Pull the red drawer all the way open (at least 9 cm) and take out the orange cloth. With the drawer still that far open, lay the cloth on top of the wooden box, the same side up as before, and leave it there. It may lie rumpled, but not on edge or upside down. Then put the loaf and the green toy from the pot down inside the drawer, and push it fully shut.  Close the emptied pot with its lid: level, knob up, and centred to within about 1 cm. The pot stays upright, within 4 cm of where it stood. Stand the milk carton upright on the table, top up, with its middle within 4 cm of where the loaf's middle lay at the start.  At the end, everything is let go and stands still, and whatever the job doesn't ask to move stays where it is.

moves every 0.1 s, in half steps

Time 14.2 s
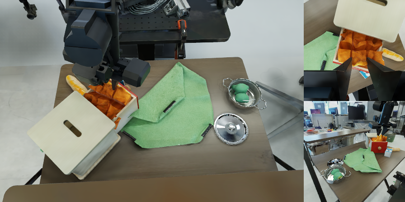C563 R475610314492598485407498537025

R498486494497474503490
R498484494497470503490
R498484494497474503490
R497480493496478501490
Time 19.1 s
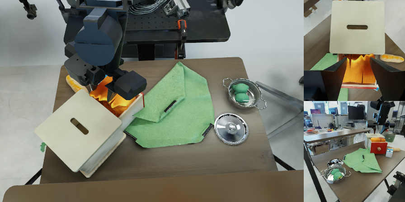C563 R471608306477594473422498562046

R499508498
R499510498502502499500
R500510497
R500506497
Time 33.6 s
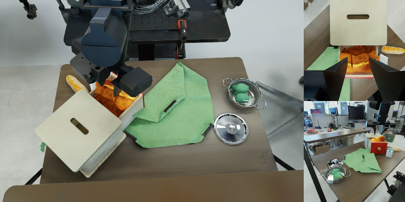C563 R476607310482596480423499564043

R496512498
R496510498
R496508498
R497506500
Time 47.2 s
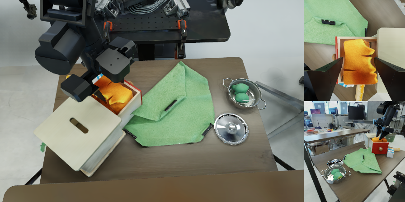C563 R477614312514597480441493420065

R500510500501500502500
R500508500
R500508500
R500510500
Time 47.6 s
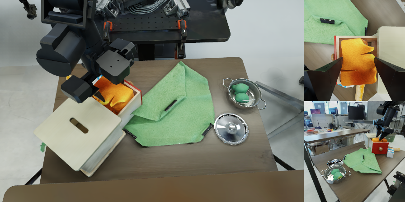C563 R477615312514597481441492420065

R500510500501500502500
R500510500
R500504500
hold
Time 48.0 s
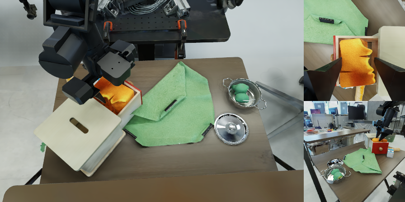C563 R477616312513597481441492420065

hold
hold
hold
hold
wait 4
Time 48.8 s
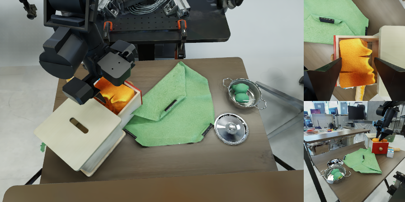C563 R477616312513597481441492420065

R498500501500500500507
R497500500500500500507
R500500500500500500505
hold
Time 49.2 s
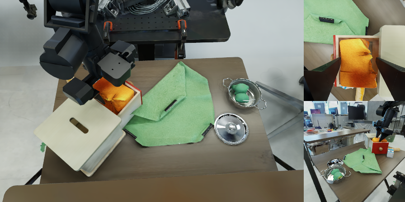C563 R477617312513597481441493420071

hold
hold
hold
hold
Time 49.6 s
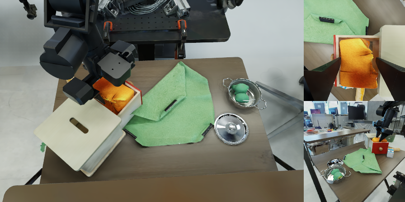C563 R477617312513597481441493420071

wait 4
R499498498499502511500
R497494497498504523500
R500496497498502517500
R500498500499500506500
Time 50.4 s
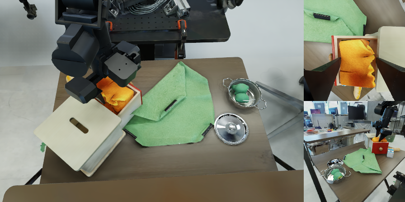C563 R477616311503598480441486421071

hold
hold
hold
hold
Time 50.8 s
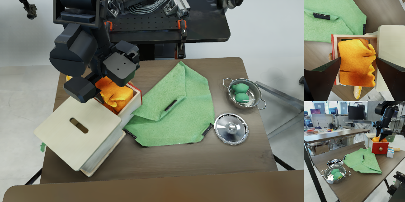C563 R476616312503598480441486421071

hold
hold
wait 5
R498504501497502505500
R498510501496502511500
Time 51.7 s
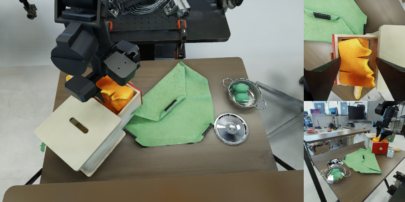C563 R476616312502598479441484421071

R501510502494502515500
R500508500494502515500
R497506503500502513500
R493504503506502511500
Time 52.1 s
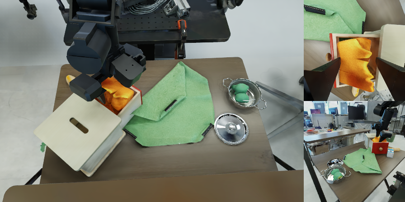C563 R476617312492597477443477421071

R494500502505502506500
hold
hold
hold
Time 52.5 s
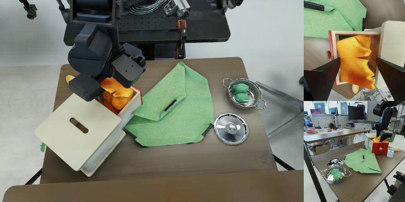C563 R475617313490597479442477421071

hold
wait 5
R498488501503500500500
R500478500507502499500
R497480500
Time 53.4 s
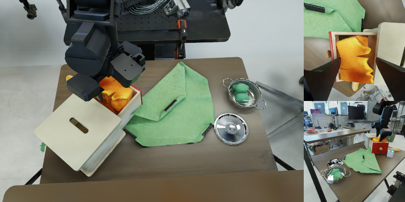C563 R475615312490598482442479421071

R496490498500498490500
R497498497498496481500
R496494495497496474500
R496492495497496474500
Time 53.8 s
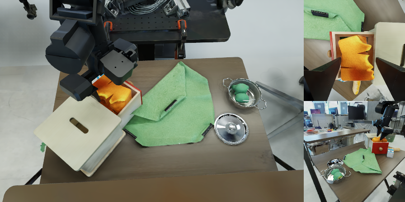C563 R474614312500598481441485421071

R499494498499496486500
hold
hold
hold
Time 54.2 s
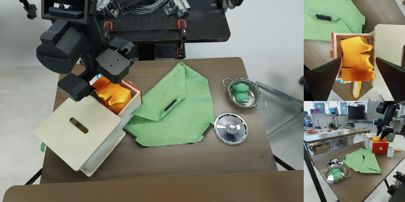C563 R474613312507598480441488420071

hold
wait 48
R503502503498502504500
R502500509498502510500
R502500509496502511500
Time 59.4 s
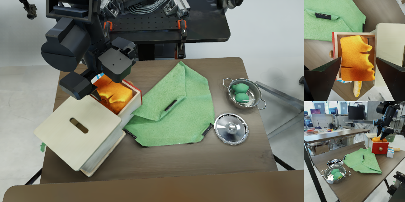C563 R475614312505598480441486421071

R501502504491502515500
R501506502487502518500
R499506498486502521500
R503506500486502521500
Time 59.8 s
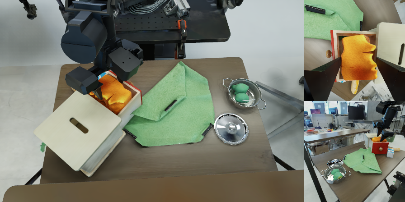C563 R475615313491596472443472423071

R500506500485504520500
R500506500487504518500
R497506500498502507500
R497504497506500498500
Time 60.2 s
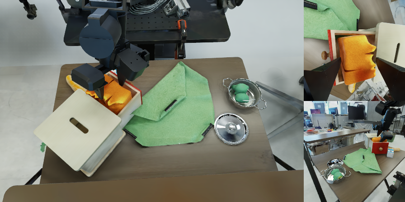C563 R475615313481592466445461426071

R496504495509500492500
R499510498514500489500
R502510499519500485500
R503506500516498487500
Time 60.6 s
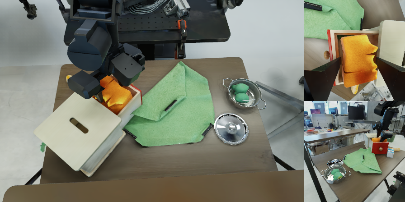C563 R475617313490597477442475422071

R500502500506498495500
hold
hold
hold
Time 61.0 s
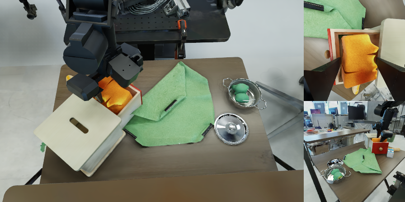C563 R474618313492597478442478422071

hold
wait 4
R501498502497502503494
R504498505492502506494
R505496503489500509493
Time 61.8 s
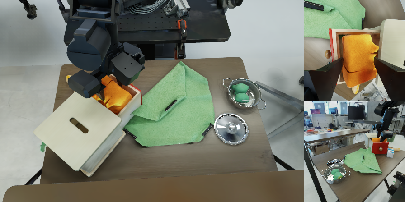C563 R475617313489596475443474423063

R505498503489500509500
R504496502489500509495
R504496505489500509500
R504498502494500505500
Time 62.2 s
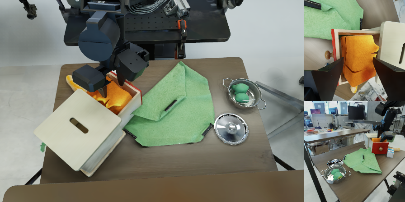C563 R476617314483593468445465425059

hold
hold
hold
hold
R503502503506500498491
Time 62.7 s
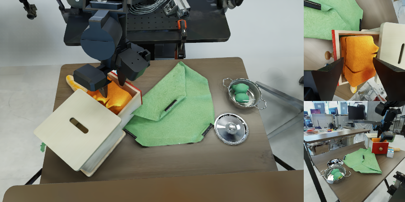C563 R476617314483593468445464425056

R505504506512502496491
R505500506503502500489
R505500506492500506494
R505502506486500509500
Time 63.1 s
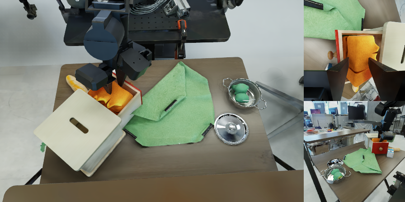C563 R477617315482593469444464425040

R502500506486500511495
R502500506486500511492
R505498506486500511500
R504500505492500506500
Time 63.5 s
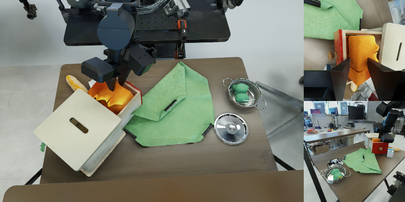C563 R477617316475588460448453429033

hold
hold
hold
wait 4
R501500502506500495500
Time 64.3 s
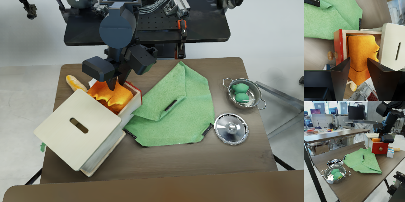C563 R477616316475588460448453429033

R503498503512500490500
R504496505517500486500
R504496505517500486500
R505498506521498481494
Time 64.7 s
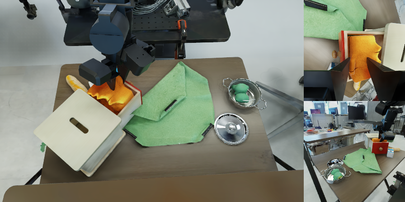C563 R478616317483594470444466424032

R503498507523496474494
R503498507516498479492
R503504507510500490500
R504508502494500505494
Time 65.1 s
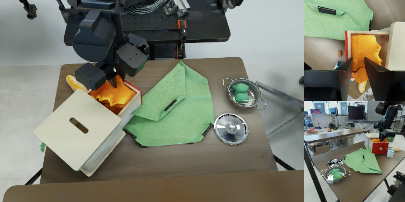C563 R479616319494598479442479421023

R503508500481500515500
R501506502486500511500
R500504500
hold
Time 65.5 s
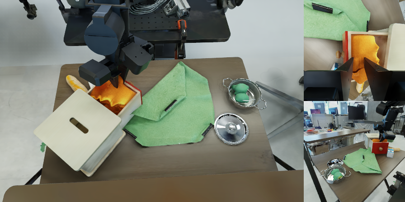C563 R479616318488595471443470423020

R498502504
hold
hold
R501490502
R500478500502500499500
